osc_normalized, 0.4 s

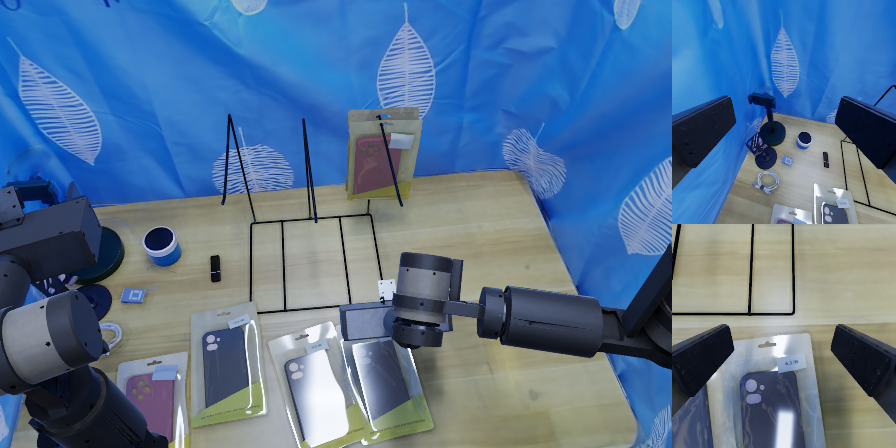R 467 -83 66, 52 3 -86, 8 -100 1, 85. L 475 375 364, 86 31 -42, 34 -94 1, 86. Camera 78 4 867, 58 -1 -81, -1 -100 0

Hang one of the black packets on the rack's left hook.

[-0.354, 0.029, 0.002, -0.022, 0.279, 0.115, -1.00, 0.000, 0.000, 0.000, 0.000, 0.000, 0.000, -1.00]
